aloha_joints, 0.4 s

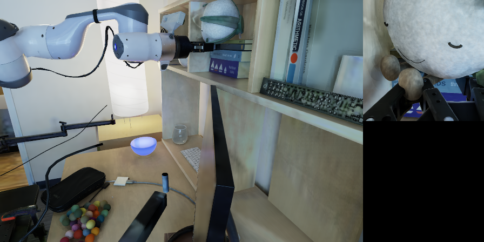R joints 62 63 -85 -83 154 158 86, 868 69 588, 100 4 0, 4 -100 0, 40. Camera 411 -650 611, 39 85 -35, 91 -42 0
[1.077, 1.095, -1.481, -1.451, 2.690, 2.762, 1.501, 0.45]

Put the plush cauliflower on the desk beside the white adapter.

[0.991, 1.109, -1.433, -1.328, 2.652, 2.827, 1.539, 0.45]
